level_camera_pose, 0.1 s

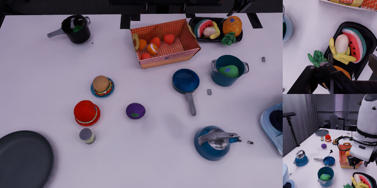R 329 525 645, -20 98 6, -41 -13 90, 64. Camera 721, 0 89 45, 100 0 0
R582631411480598506459487590064

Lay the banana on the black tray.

R583631412482598508458486590064
